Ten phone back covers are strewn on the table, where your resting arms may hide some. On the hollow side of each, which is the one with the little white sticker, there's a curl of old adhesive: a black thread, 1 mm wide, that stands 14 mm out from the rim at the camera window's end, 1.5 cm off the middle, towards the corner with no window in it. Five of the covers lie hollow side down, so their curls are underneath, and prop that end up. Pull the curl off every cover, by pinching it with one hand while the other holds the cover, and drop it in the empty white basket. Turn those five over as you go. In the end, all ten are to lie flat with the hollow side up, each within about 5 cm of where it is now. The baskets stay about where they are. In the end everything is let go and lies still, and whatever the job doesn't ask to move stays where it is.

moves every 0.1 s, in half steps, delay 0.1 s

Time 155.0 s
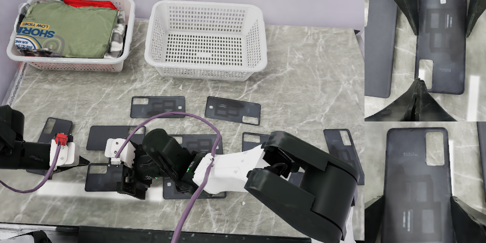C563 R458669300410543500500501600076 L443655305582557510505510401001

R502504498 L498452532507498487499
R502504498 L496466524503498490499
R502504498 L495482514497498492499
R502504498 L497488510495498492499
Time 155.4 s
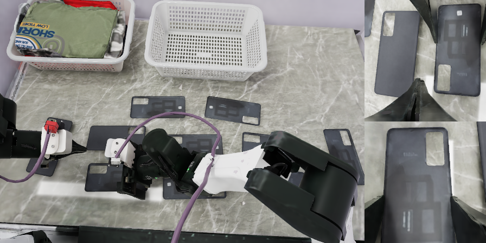C563 R458669300410543500500501600076 L443648310584553514507515401001

R502504498 L497490510498498494499
R502504498 L497490508
R502504498 L498494506
R502504498 L498494504
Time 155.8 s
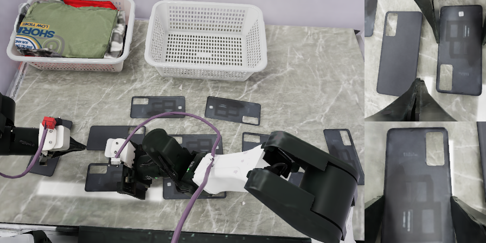C563 R458669300410543500500501600076 L442647311584552513507514401001

R502504498 L498496504
R502504498 L498496504
R502504498 L500496504
R502504498 L500496504
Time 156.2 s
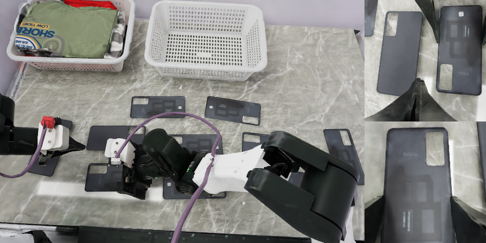C563 R458669300410543500500501600076 L442647311584552513507514401001

R502504498
R502504498
R502504498
R502504498
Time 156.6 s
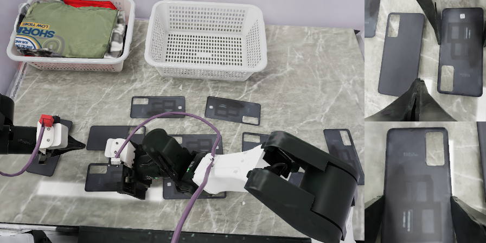C563 R458669300410543500500501600076 L442647312585551514508513401001

R502504498
R502504498
R502504498
R502504498 L501502508496500504499
R502504498 L501502516495502508499
R502504498500500498514 L503504542489500519499
R502504498500500498512 L502508562486498529499
R502504498500500498510 L506506594483490541499
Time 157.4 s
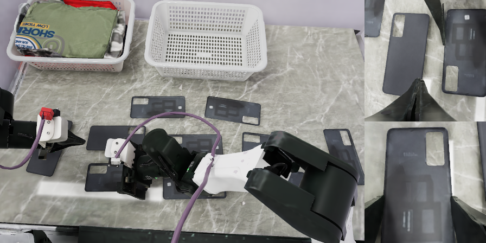C563 R458669300410543500500501600080 L442645315584552513508511401001

R502502500 L506506618483480547499
R502496500 L513496637489466549499
R500490500500500502500 L522488649493456547499
R496468502502500506500 L537476654499446538499
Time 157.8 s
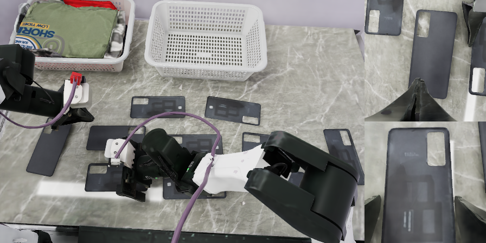C563 R458669300410543499499501600085 L446644331574566511510505401001

R494448504507500510500 L547464663506438532499
R497418514509504515500 L563456662511432519499
R496390526513506521500 L575450661517428511499
R510368553514518527500 L589446658520424499499
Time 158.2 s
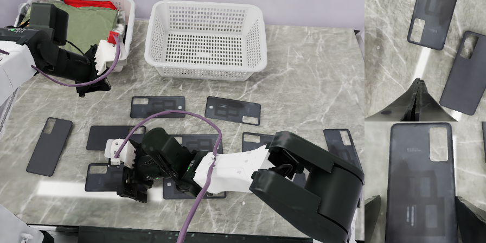C563 R460669299411546499500503600086 L456639351562575524529506405001

R519346577516528531500 L599442656523422490499
R546336611516546533500 L612444649527422480499
R567338632516556531500 L622442644528422472499
R589350634514564529500 L631448635529424462499
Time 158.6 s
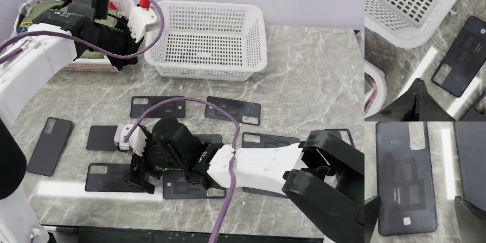C563 R468661306413548510513505599086 L473635369554572543555508417001

R603362633512568527500 L639452631529426454499
R614370621512570525500 L630472619525432454499
R622372614514572525500 L622486612523438456499
R629372603516572527500 L593510598516450467499
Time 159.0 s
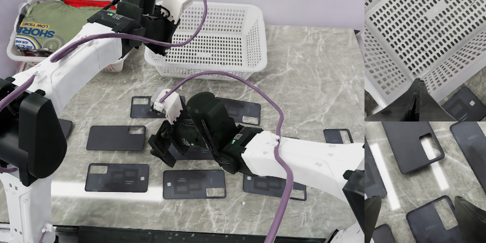C563 R488652323421550536545507589086 L494636383551563559575501434001

R637374597518574527500 L568528586510458477499
R644380586518574527500 L539530570509468487499
R650384578520576525500 L522526557508476493499
R655390564522576525500 L513508539510482497499
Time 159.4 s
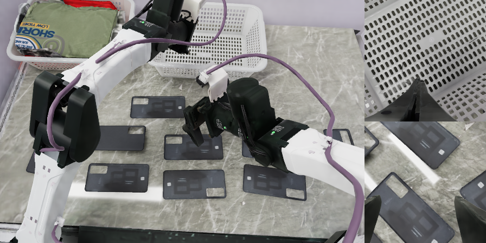C563 R512645333439551561574510566086 L504647392547561564583493445001

R658394553524578524500 L512488529512486497499
R663400539526578524500 L508474524514486497540
R664404529526580524500 L507468522516488497540
R665408515530580522500 L508468524516488497540
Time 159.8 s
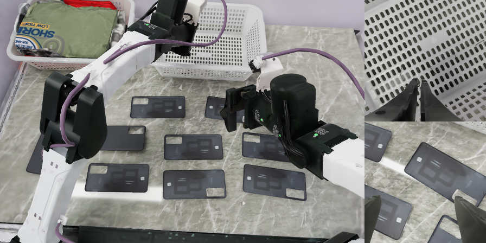C563 R538640336465551578593512534086 L504651393546563563584492447022

R665412507530582522500 L507470522516488499520
R656420495531578520500 L507470522516488499516
R650424490533576518500 L507470522516488499508
R618430490535562514500 L509474519516490497500
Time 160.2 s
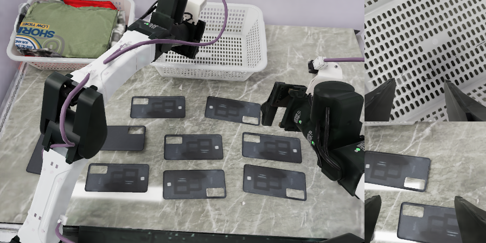C563 R563636332495550587599516496086 L504650394545563564585493448057

R592432496535550512500 L509476519514492497500
R555432510535532508500 L507480516512494497500
R531434520533522508500 L501486512508496497500
R516432527534512506500 L499492508
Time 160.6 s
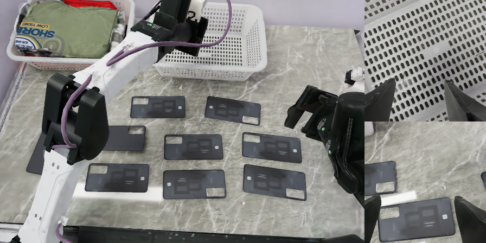C563 R576636326514549586595517474086 L506648396542559569587495451057

R508432530534508506500 L498498504
R506430532536508504500 L498502500
R506428532536506504500 L498504498
R506430534534506504500 L498504496
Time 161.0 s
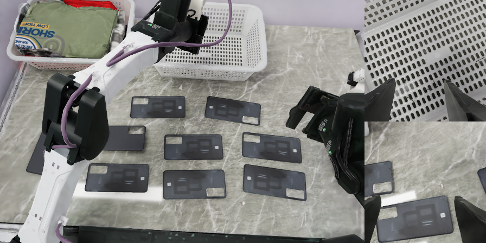C563 R577636326516549585594518472086 L506646397542557571587495451057

R502436534532504504500 L498504496
R500446532528502504500 L498504496
R496454528524500504500 L498504496
R496462524520500503500 L498504496
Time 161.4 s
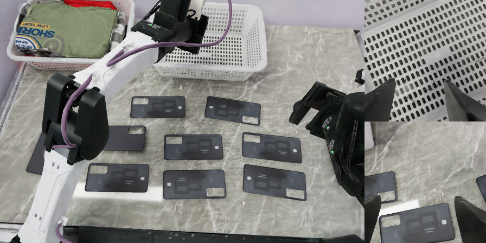C563 R578632327518543588594520471086 L506646397542557571587495451057

R495470518516500503500 L498504496
R497478512510498501500 L498504496
R497486508506498502500 L496504498
R498494502 L496504498
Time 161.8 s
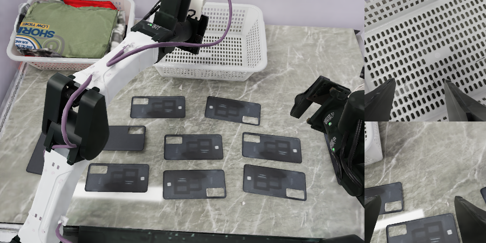C563 R578628330518537591593523472086 L506646397542557571587495451057

L496504498
L498504496
L498504496
R496502498
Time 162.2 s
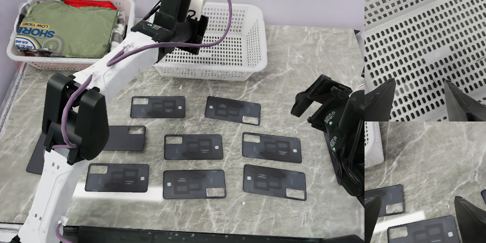C563 R578628330518536591593524472086 L506647396542557570587495451057

R496502498
L500496500
L500496500
L500496500
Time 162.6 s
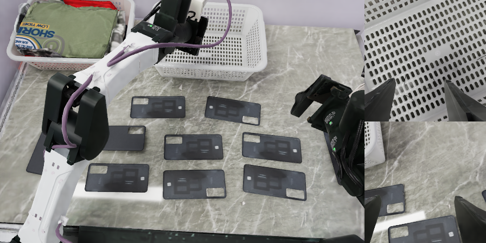C563 R578628330517536592593524473086 L506648396542558570587495451057

L500496500
L500496500
R486500505498494498500 L500484498
R475500512496488496500 L498472494504502498500
R444496528493472492500 L491442487510500495500
R417492544493458488500 L487412483515500491500
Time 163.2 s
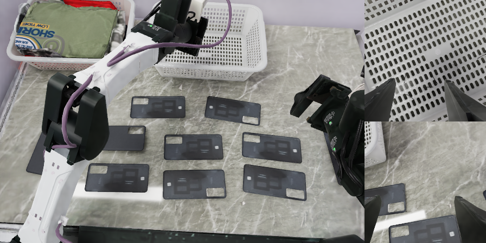C563 R577628331516537592594524474086 L505649395542559569587495451057

R378486556493440484500 L477372484523500486500
R356484562495430482500 L471338492531500482500
R338484561499422482500 L462340499529500484500
R330486558503420482500 L450360507523500486500
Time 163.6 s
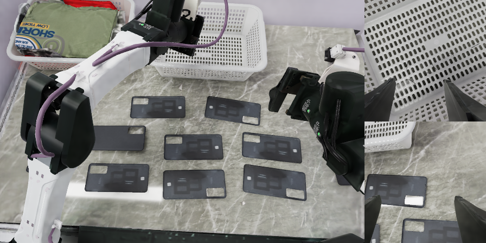C563 R561629338494543590598518498086 L502638390543556571587495451057

R325490546507418481500 L445392512518500493500
R320492540509418483500 L444424506510502497500
R316498529511416485500 L458444499506504500500
R313502521513416487500 L470452494504506500500
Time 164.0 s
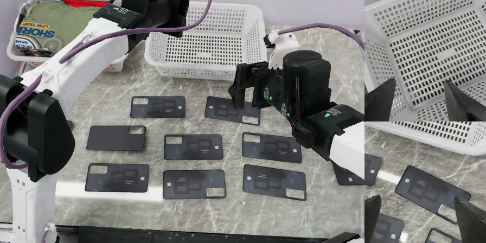C563 R536631345465547581593511534086 L493624392544549576588494453057

R312510507515416489500 L483460491504506500500
R309514497517416491500 L491464493504506500500
R312518483518416493500 L496468494504504500500
R312520475520416497500 L496468496506504500500
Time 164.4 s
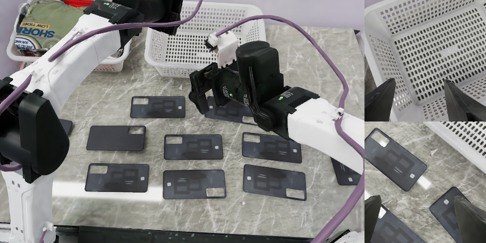C563 R510635347439549562574506567086 L491622391544550575588494452057

R317526460520418499500 L496466498506502500500
R320532450520418501500 L496464500508502499500
R327538438520420503500 L496466500508502497500
R335542431520422505500 L498468502508502497500
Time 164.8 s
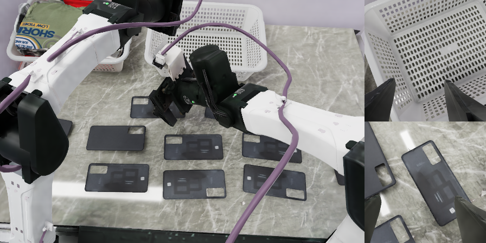C563 R484643342421549538544502590086 L490621391545550574587495451057

R361548431516432505500 L500476502
R383552436514442505500 L502488504
R421556453508458501500 L504498506
R448558467504470500500 L504500506
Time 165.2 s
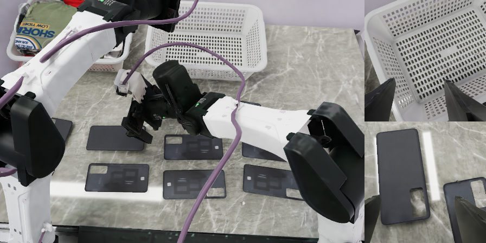C563 R465652332413548514515498599086 L490618391545548575587495451057

R469550482500480500500 L502500506
R479542487500486500500 L502502504
R481524489502490502500 L502504504
R479510491504490502500 L502504504
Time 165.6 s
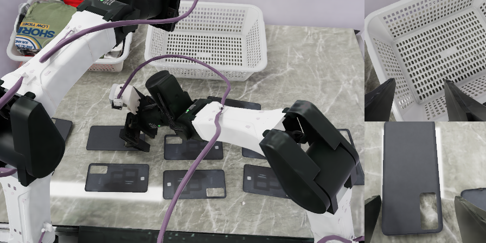C563 R462661330414551507508500600086 L490617391546547575587495450057

R480502493504492504500 L502504504
R481502493504492504500 L502506502
R481502491502492504500 L502508502
R481502491502492504500 L502508502
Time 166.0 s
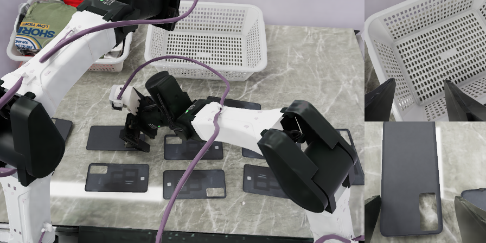C563 R462662330414550507508500600086 L490617391546547576587495450057

R481504491502492502500 L502508502
R483502491502492502500 L500508500
R487500491502494502500 L500508500
R494498494 L500510500
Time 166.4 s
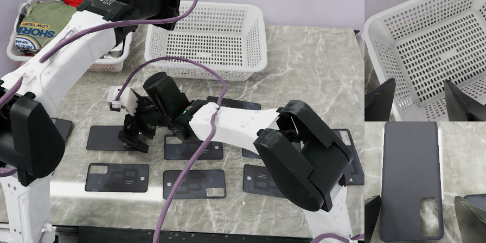C563 R460662329413550505505500600086 L490617391546546576587495450057

L500510500
L500508500
L500508500
L500508500
L500508500
R502504500 L500508500
R502506500 L500508500
R502512498498502498500 L500508500
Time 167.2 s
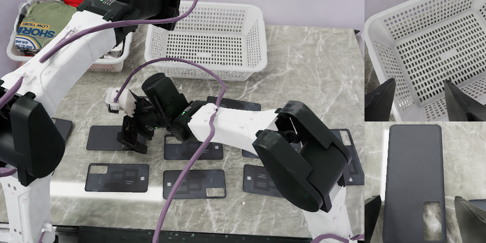C563 R459662329413549504504499600086 L490617391546546576587495450057

R504518496 L500506500
R504522494496502496500
R506522494496502494500
R506520494496502494500
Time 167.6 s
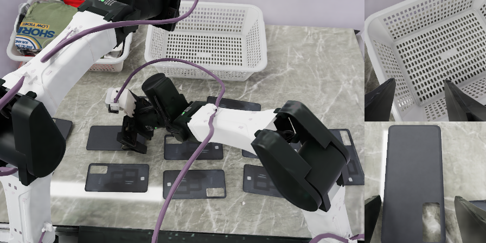C563 R459663329413549504504499600086 L490617391546547576587495450057

R506516494
R506514494
R506512494
R506512494
R506512494
R506512494
R506512496
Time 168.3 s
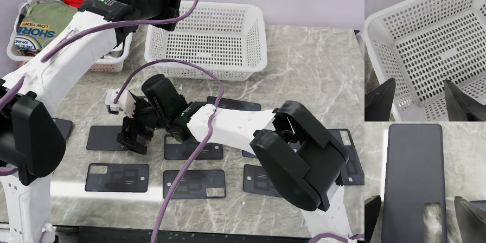C563 R459663329413549504504499600086 L490618391546547576587495450057

R506512498
R506510498
R506508498
R504506498
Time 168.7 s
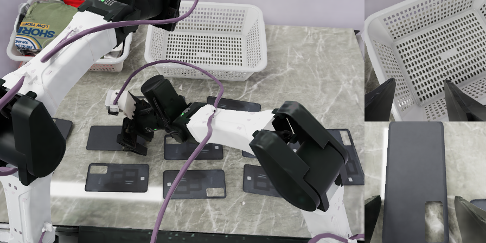C563 R459664328414550504504499600086 L490618391546547576587495450057

R504504498
R502504498
R502504498
hold
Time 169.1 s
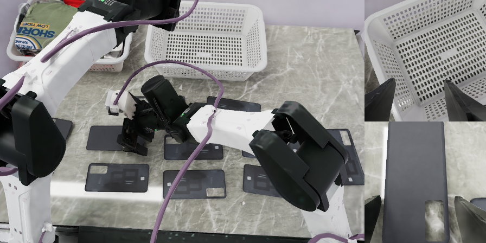C563 R460664328414551504504500600086 L490618391546547576587495450057

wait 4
R500502500
R500504500
R502510500
R502514500498498498500
R500514500
R498512502
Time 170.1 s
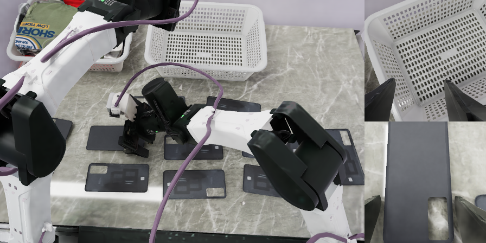C563 R460667327415552503505501600086 L490618391546547576587495450057

R498508502500498500500
hold
R496498502
R496496502
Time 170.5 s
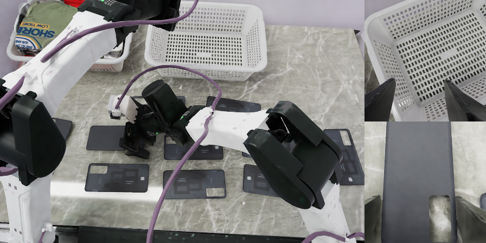C563 R461669327415553503505502600086 L490618391546547576587495450057

R496496502
R496496502
R496496502
R496496502
R496496502
R496496502
R496496502
R498496502
R498496502
R498496502
R498496502
R498496502
hold
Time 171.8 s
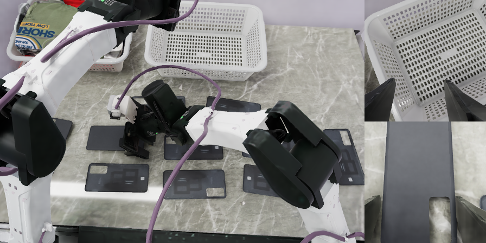C563 R460669327415553502504502600086 L490618391546547576587495450057

hold
L492502495496500500500
L483500489492502501500
R500498502500502500478 L462502475484504501528
R500498502500502500478 L441500462478506499528
R500496502500502500483 L420496445472508498520
R500494502500502502488 L409488426468510496500
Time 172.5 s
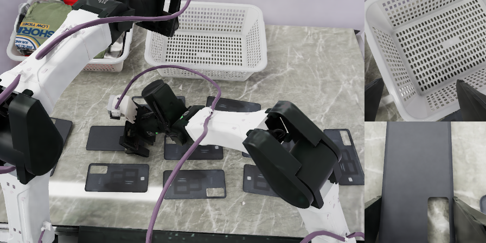C563 R460669327415553502504502600076 L485622389546554571587492451084

R498480504502502504488 L408482410465512492500
R496466506504500506488 L413480402463514490500
R495440508509500509490 L419494397461516487500
R491412513515500515490 L423508395457518483500
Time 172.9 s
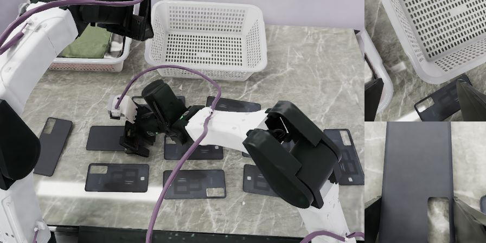C563 R460669327415553502504502600076 L469622381548564560586481452085

R489388521526496522490 L426520391454516479500
R486364529536494528490 L430520390452516475500
R480362535550486535490 L440516390454516471500
R476372536563480540490 L449508393458516465500
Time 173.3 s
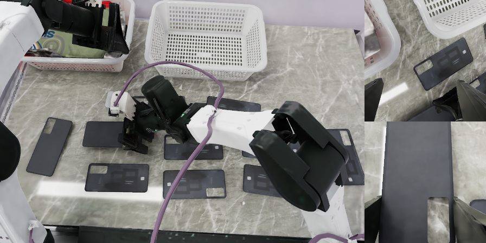C563 R459662328413549504502496600076 L455628369555572543582463457085

R478392534571474541490 L459506395459514461500
R482410529575472539490 L465502398461512457500
R486420523579472539490 L474496406465510452500
R485428517583472538490 L480492413467508450500
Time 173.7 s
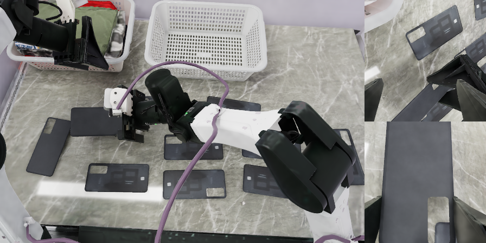C563 R455651332406533504493469595076 L445632358566570528575443465085

R487438509583472536490 L488492419466504446500
R488452505583474534490 L495492424466502444500
R494460502581478535490 L499494432466500442500
R498464500581482535490 L502494438466498442500
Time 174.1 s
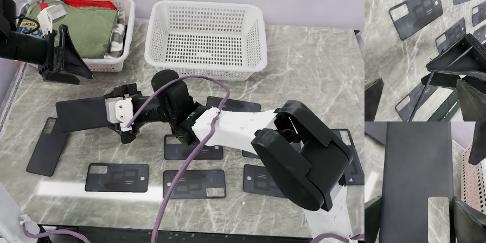C563 R451643333401516499488436576076 L440632349578559521562426475085

R504458500581484535490 L504490446468494440500
R508446499583488536490 L504484448468490440500
R516436501583492538490 L507476453470488438500
R522432501583494540490 L507470461470486438500
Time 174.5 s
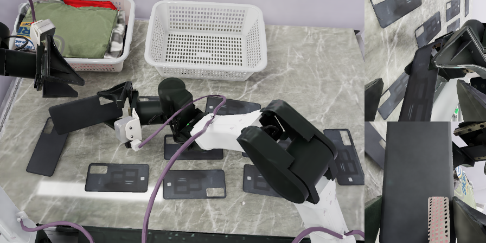C563 R450638332400503493494412548076 L438633343588543518545412488085

R526438500575498537490 L512468463472484444500
R528444500566500534490 L516468465474484448500
R524454500550502527490 L525468460479486457500
R522460501537504520490 L531466458486490467500
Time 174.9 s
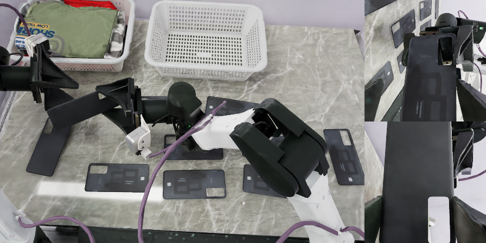C563 R451631332401490487508402517076 L438633338594526520527404502085

R516472503523504514490 L531464460492492474500
R514480505515504509490 L528460468501494484500
R513488507508506505490 L519458483505494488500
R513494509504506504490 L513464489503496488500
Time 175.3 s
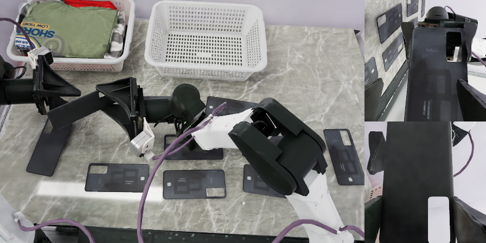C563 R452628330402486484513401505076 L441633332596520521519402508085

R511494511502506504490 L512470493501496488500
R511494511500506504490 L512472493499498488500
R511496511500506502490 L512474493499498488500
R509500509 L512472493499498488500
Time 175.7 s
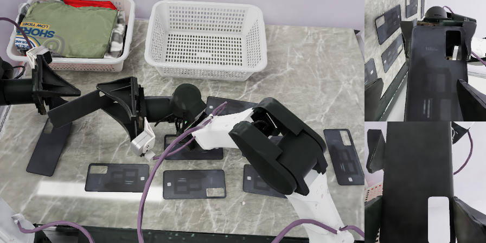C563 R453627331402485485515401503076 L441632332596520522518402507085

R504504506 L509474491499498490500
R502504502 L509478491499498492500
L507484491
L506492496
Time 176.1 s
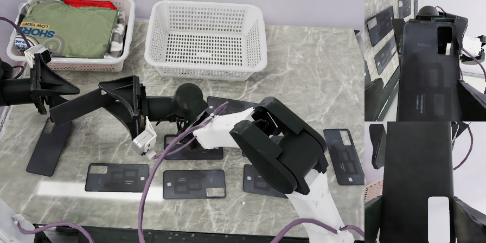C563 R454627332402485486515401503076 L442630332596515524514401506085

hold
R500496498 L502504500
R498496498 L500506500
R498496498 L498506500
